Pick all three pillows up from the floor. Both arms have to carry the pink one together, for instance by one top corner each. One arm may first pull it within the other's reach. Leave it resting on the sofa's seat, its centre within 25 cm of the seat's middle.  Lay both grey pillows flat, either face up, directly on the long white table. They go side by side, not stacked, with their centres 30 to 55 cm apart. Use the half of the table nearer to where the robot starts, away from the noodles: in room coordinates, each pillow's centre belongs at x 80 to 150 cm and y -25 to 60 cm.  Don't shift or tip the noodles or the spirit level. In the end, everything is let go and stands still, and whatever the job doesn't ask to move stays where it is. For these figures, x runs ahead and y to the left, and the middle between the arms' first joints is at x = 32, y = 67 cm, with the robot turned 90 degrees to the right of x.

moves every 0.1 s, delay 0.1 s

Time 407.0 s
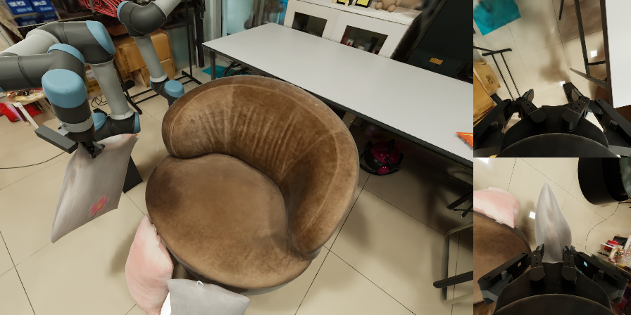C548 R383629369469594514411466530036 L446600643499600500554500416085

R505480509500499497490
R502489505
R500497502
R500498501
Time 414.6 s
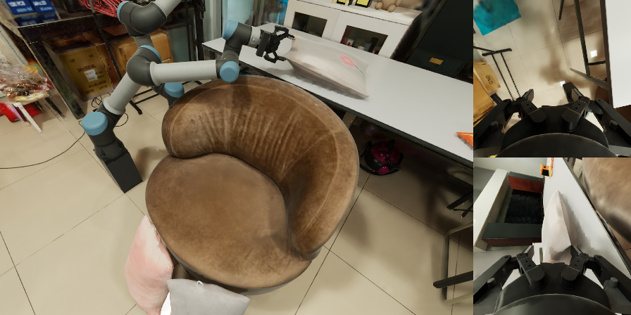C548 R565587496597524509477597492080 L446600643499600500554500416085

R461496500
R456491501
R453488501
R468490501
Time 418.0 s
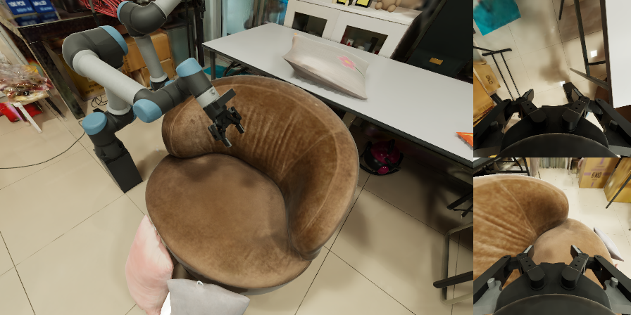C548 R505635380555575464449496414080 L446600643499600500554500416085

R463532437491492515500
R463534437491492515500
R463535438492492515500
R463536438493491515500
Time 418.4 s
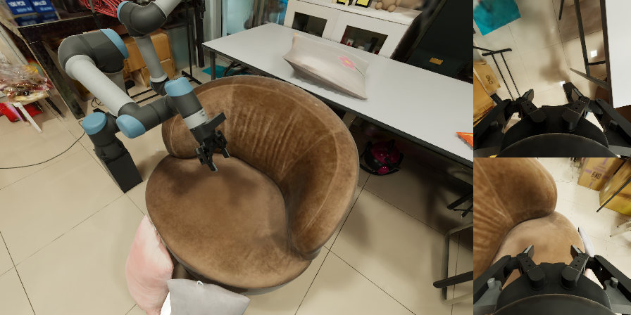C548 R491646358545580460461477411080 L446600643499600500554500416085

R462536440494491514500
R462537440494491514500
R462537441494491513500
R462538441495490513500
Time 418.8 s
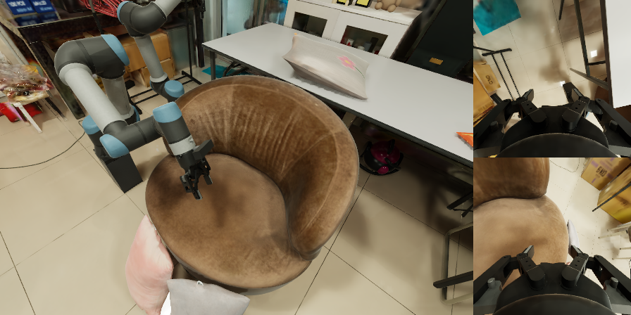C548 R480657339537583458474466410080 L446600643499600500554500416085

R462539441496490511500
R462540442496490511500
R463541442496490510500
R464543443496490510500
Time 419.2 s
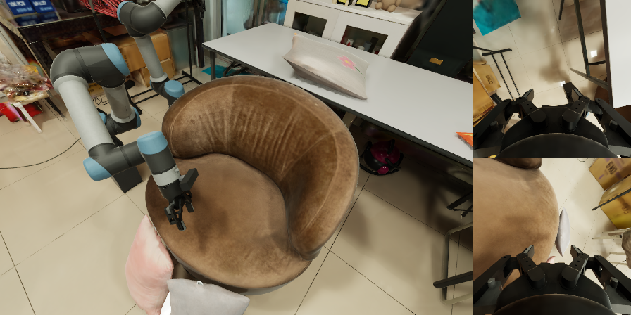C548 R465672316530586458493458410080 L446600643499600500554500416085

R469547444497490508500
R473549446497491507500
R483549455498494505500
R491547462498496503500
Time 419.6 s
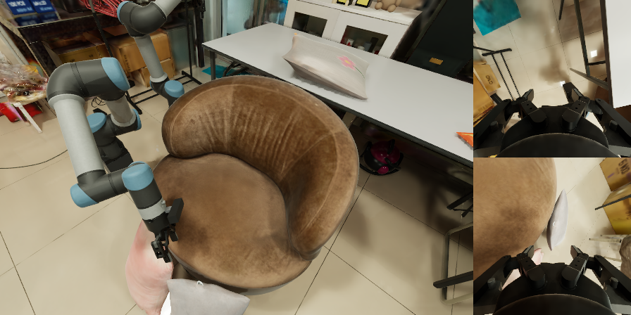C548 R456687300527586458505455411080 L446600643499600500554500416085

R500537475
R502529482
R502515492
R500508496
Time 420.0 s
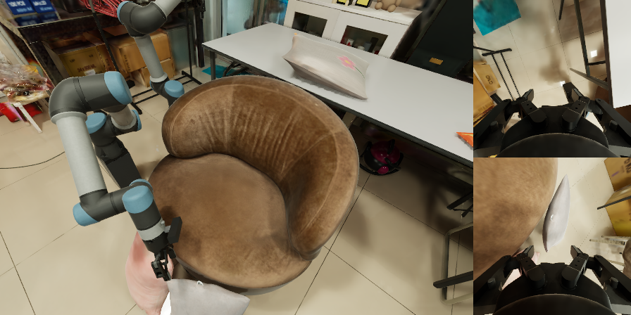C548 R457698294527586457507454411080 L446600643499600500554500416085

R499501498
R499501498
R499501498
R498502499
R499501499
hold
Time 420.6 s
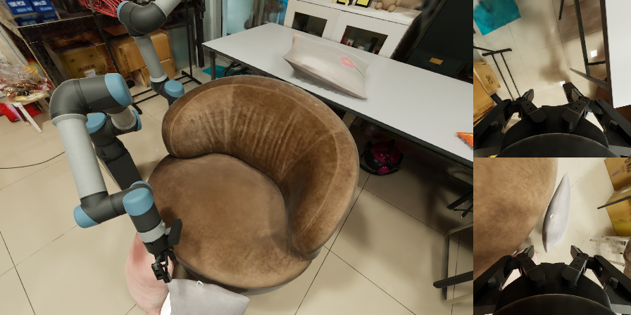C548 R457698293527586457507454411080 L446600643499600500554500416085

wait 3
R503510496501500502500
R506519492501501504500
R509526488502502505500
R509527488501502505500
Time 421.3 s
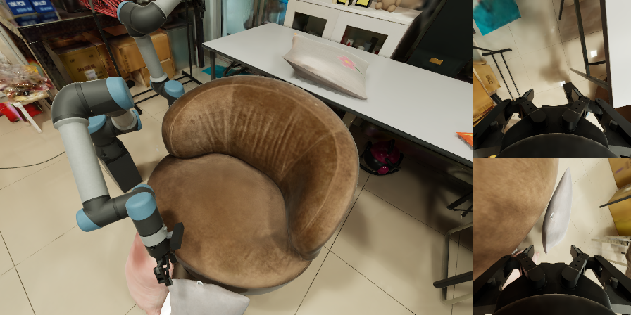C548 R459704290523588458507456411080 L446600643499600500554500416085

R508523490501501503500
R506518493
R505513495
R505512495500501501500
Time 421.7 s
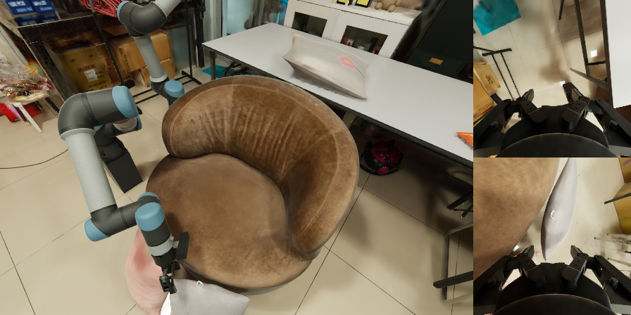C548 R460710287521589459508456410080 L446600643499600500554500416085

R505511495
R505511495
R504511496
R504512495
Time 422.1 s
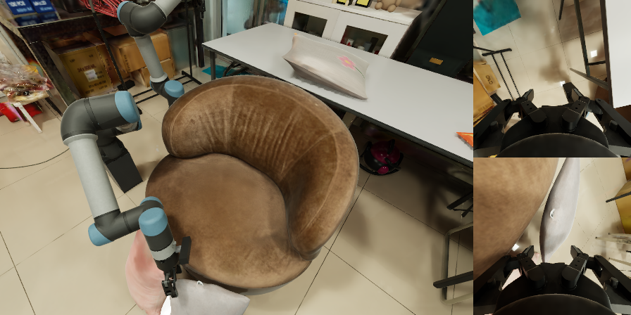C548 R461715285519589459507457410080 L446600643499600500554500416085

R504511495
R505511495
R504511495
R504511495
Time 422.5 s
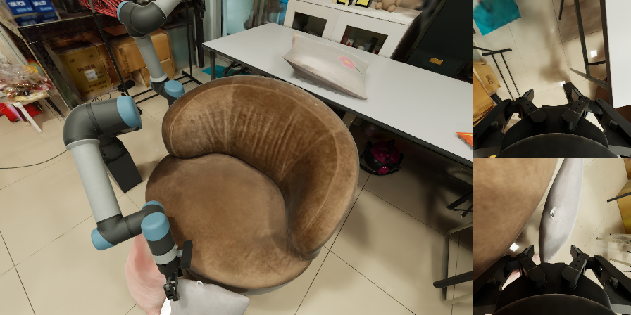C548 R462720283519589459507457410080 L446600643499600500554500416085

R503507497
R502502498
R501499500500500500460
R501499500500500500460
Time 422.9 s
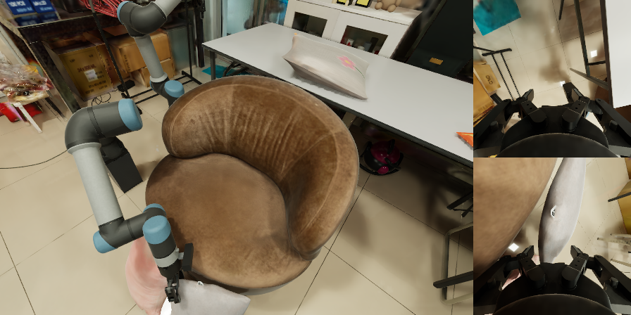C548 R463721283519589459507457410071 L446600643499600500554500416085

R501500500500500500460
R501499500500500500460
R501499500500500500460
R501500501500500500460
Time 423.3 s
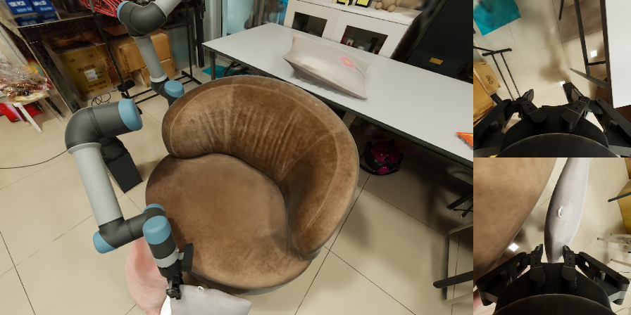C548 R463721283519589459507457410040 L446600643499600500554500416085

R501499500500500500460
R501499500500500500460
hold
hold
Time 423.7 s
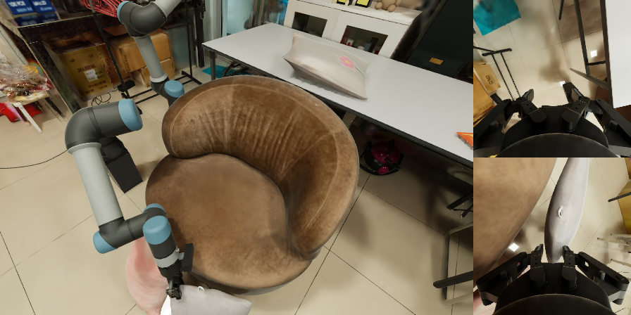C548 R463721282519589459507457410040 L446600643499600500554500416085

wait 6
R499493499499501503490
R499486497499502506490
R498477495498504509490
R498472493498505510490
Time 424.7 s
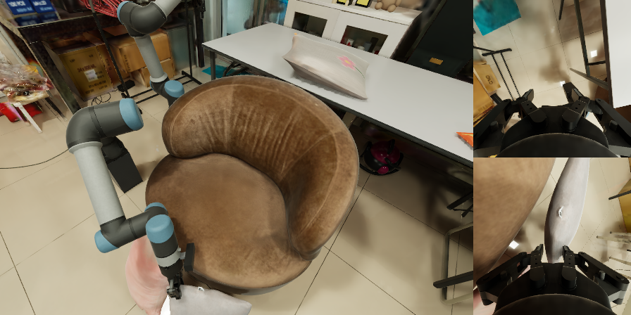C548 R463718282513590458508457410040 L446600643499600500554500416085

R497466493498506512490
R497462493498506512490
R496460494498507513490
R495459495498507513490
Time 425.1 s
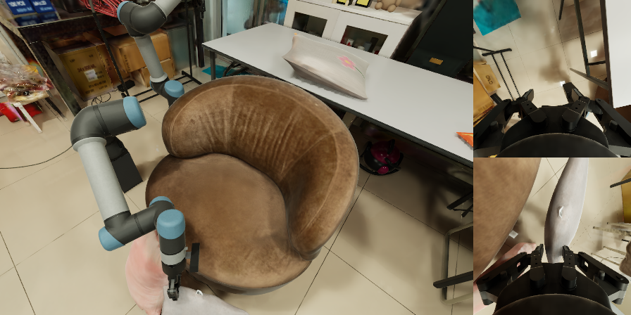C548 R461706280496589455508456411039 L446600643499600500554500416085

R493455497499508513490
R491453499500509513490
R488448503501509513490
R486444505501509512490
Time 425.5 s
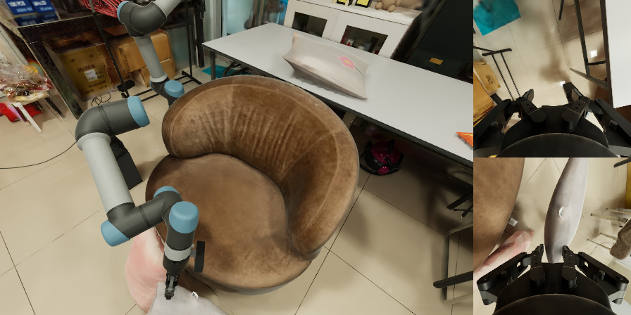C548 R458689279476587457506457410039 L446600643499600500554500416085

R481439512503509510490
R478436517504510508490
R474436525506509506490
R472433529506508503490
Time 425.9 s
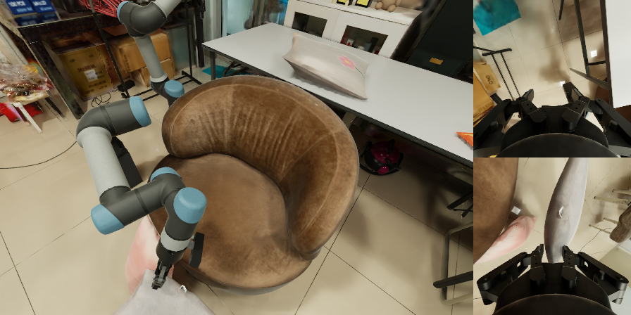C548 R451668285461585465500462407038 L446600643499600500554500416085

R470434534506508500490
R468434535506508499490
R467437538506508497490
R466438540506507496490
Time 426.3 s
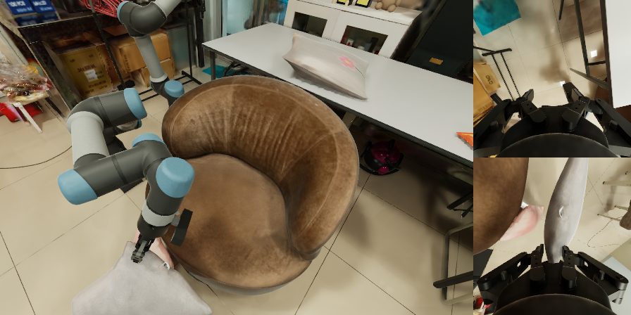C548 R439644299459588478490471405038 L446600643499600500554500416085

R468445540505507495490
R470451538505507495490
R476462530504507496490
R480470524503506497490
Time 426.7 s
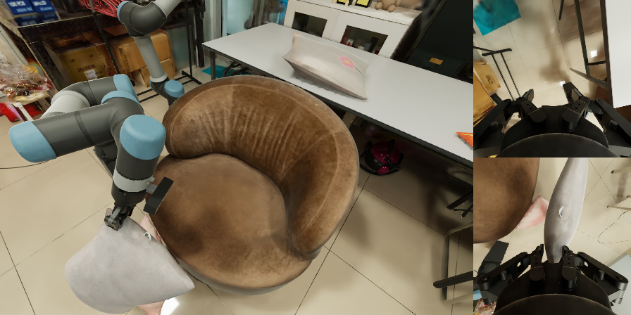C548 R430628312462592487481478404038 L446600643499600500554500416085

R488483512501503498490
R493491506
R497496500
R497496500
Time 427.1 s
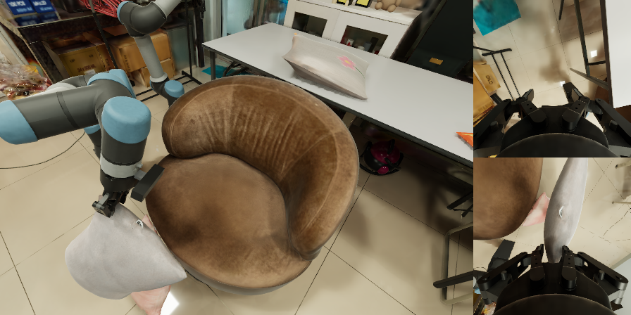C548 R428626314463592488479479405038 L446600643499600500554500416085

R498496500
R498498500
R498498500
R499499500
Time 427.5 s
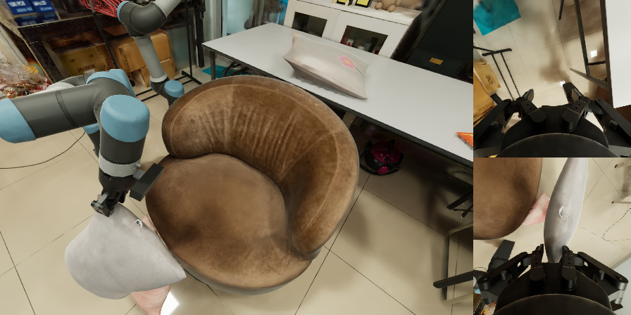C548 R428625314463592488479479405038 L446600643499600500554500416085

hold
hold
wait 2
R496492508501502499490
R491484515502504498490
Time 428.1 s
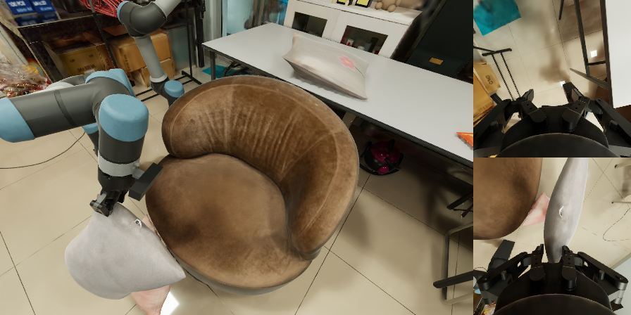C548 R428625315463592488478479405038 L446600643499600500554500416085

R483474526504508496490
R478469532505509495490
R470462544507513493490
R466458550508515492490
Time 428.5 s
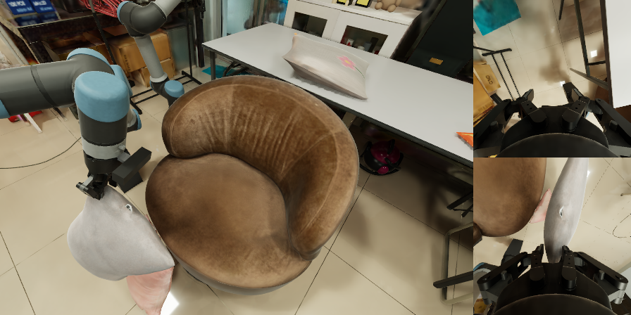C548 R419613328469595500464489407038 L446600643499600500554500416085

R463456556509520490490
R464457556509522489490
R465456557510524486490
R467454556510525485490
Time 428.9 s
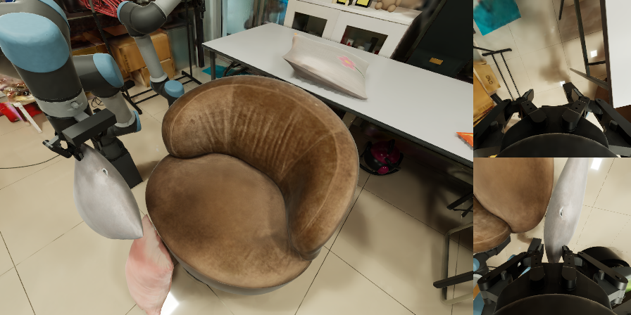C548 R407599346483597516443504418037 L446600643499600500554500416085

R473452554509527482490
R478451551508527481490
R488448549507527479490
R494446548506526479490
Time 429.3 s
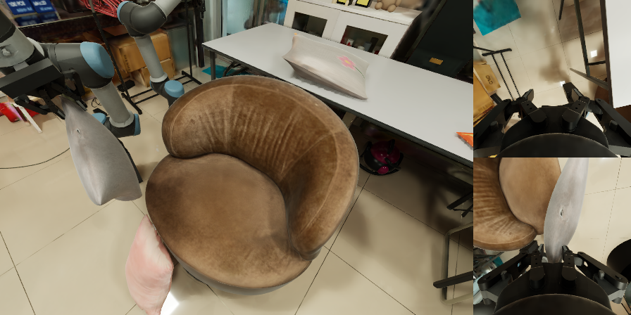C548 R399581365514595527423528442037 L446600643499600500554500416085

R505445551505524479490
R511446554504522479490
R521449557503517480490
R526451558503514482490
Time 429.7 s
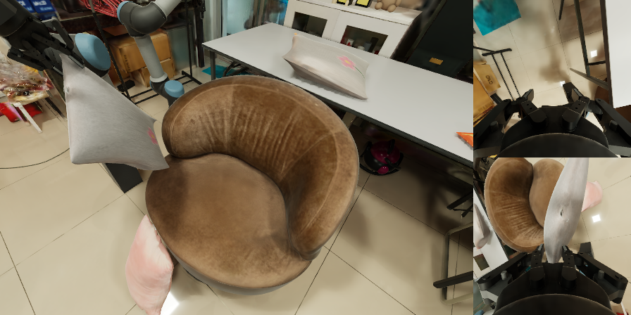C548 R402562384545586524421551467037 L446600643499600500554500416085

R532456559503509484490
R533458559503508486490
R536461561502504487490
R536462561502503488490
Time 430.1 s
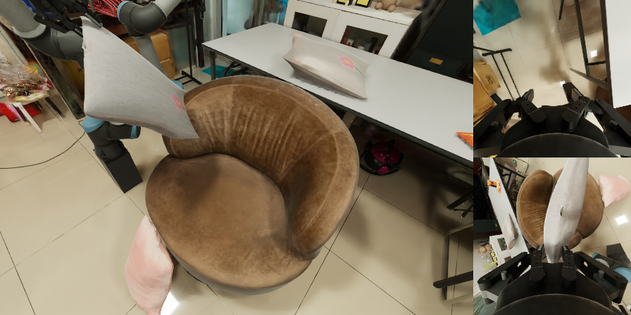C548 R415544408564574521430567477037 L446600643499600500554500416085

R537465562502499489490
R536466563502498490490
R537468565502496491490
R537468565502496491490
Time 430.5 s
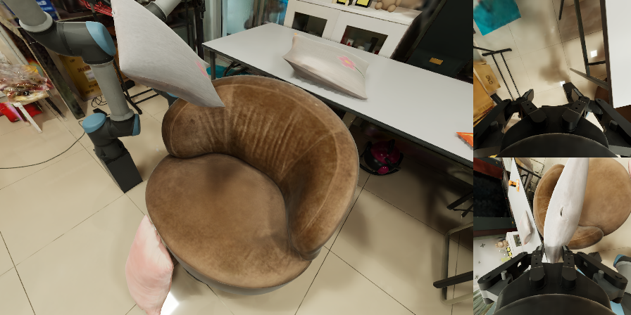C548 R428532431572565524439576477036 L446600643499600500554500416085

R537471566502494492490
R537473566502494493490
R537476568502493495490
R537478568502493495490
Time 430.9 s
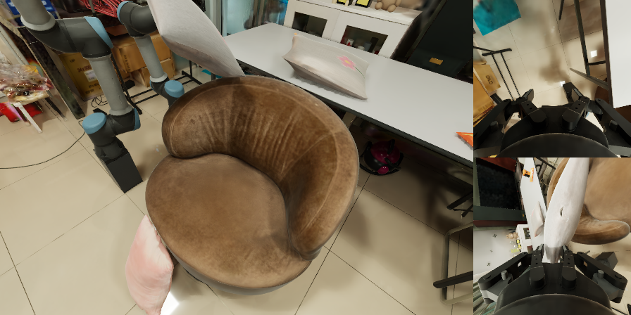C548 R440523451575559530447581475036 L446600643499600500554500416085

R537482569502492496490
R538486569502493496490
R540490569502493497490
R540493569501493497490
